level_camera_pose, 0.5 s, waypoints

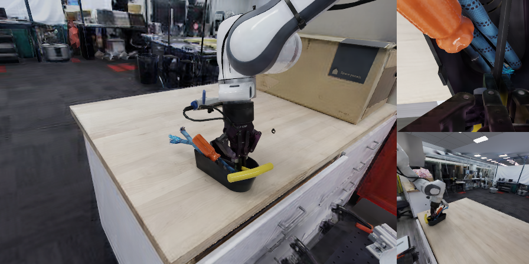R 134 335 450, 15 95 -29, 88 1 48, 10. Camera 393, 4 48 88, 100 -8 0
R534584363515595471588501548010

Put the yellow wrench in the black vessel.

R534585362515595472587500549000
